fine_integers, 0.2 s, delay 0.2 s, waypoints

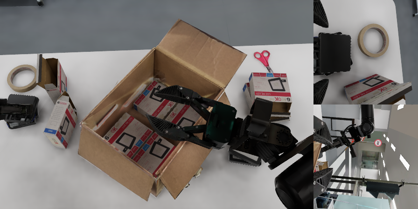R 450 -46 293, 44 89 6, 89 -45 9, 46. L 629 340 57, 49 -11 -86, -22 -97 0, 94. Camera 156 -13 838, 48 -7 -88, -14 -99 0
45032,-4561,29276,-14590,-10004,-16418,4638,62950,33996,5728,29586,-3373,8005,9440

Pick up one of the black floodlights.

45059,-4598,29303,-14591,-9999,-16429,4552,63475,34033,4834,29575,-3361,7992,9440
